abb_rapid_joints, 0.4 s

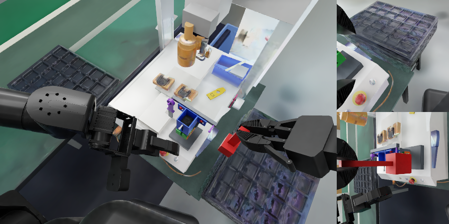R joints 61 -106 -110 -128 65 -73 -11, 324 -135 355, 27 63 -73, -92 39 -1, 10. L joints 49 120 46 -146 -2 -1 -31, 281 24 161, 12 -61 -79, -12 78 -62, 74. Camera 160 -9 711, 42 12 -90, 26 -96 0
T_ROB_R: MoveAbsJ [61.2,-105.8,-109.9,-128.2,64.8,-73.0,-10.5], vmax, fine, tool0;
T_ROB_R: g_MoveTo 10.2;
T_ROB_L: MoveAbsJ [49.2,119.8,45.7,-145.6,-2.3,-1.2,-31.1], vmax, fine, tool0;
T_ROB_L: g_MoveTo 73.7;

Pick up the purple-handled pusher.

T_ROB_R: g_MoveTo 0.0;
T_ROB_L: MoveAbsJ [48.9,123.2,47.8,-145.4,-23.4,-3.2,-42.3], vmax, fine, tool0;
T_ROB_L: g_MoveTo 74.7;
